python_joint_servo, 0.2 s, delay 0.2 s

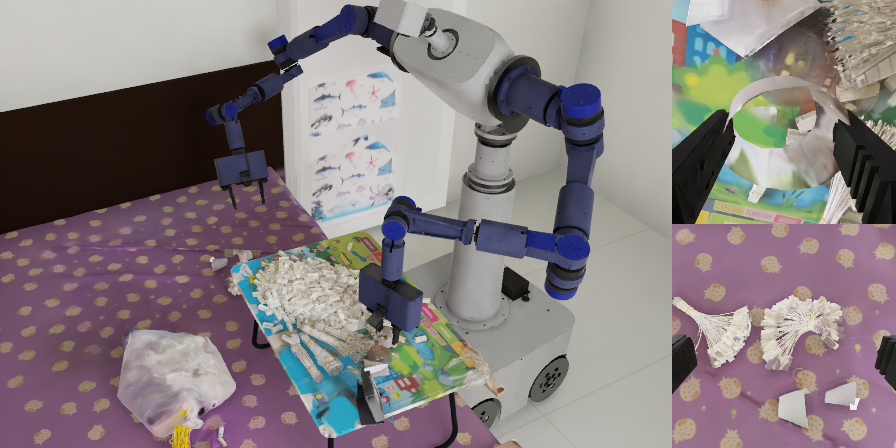R joints -28 34 63 -96 86 71 -63, 458 -383 267, 12 53 -84, 97 -23 -1, 82. L joints -25 55 -14 -89 -72 91 -61, 518 380 345, 2 0 -100, 17 -98 0, 41. Camera 1279 1296 1452, -46 -68 -56, -83 56 0
right.servo_j([-0.484, 0.588, 1.103, -1.675, 1.508, 1.237, -1.094])
right.gripper.move(0.082)
left.servo_j([-0.428, 0.951, -0.251, -1.556, -1.256, 1.583, -1.070])
left.gripper.move(0.041)

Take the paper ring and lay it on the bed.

right.servo_j([-0.485, 0.593, 1.118, -1.699, 1.546, 1.230, -1.083])
right.gripper.move(0.071)
left.servo_j([-0.426, 0.949, -0.291, -1.567, -1.306, 1.563, -1.061])
left.gripper.move(0.000)
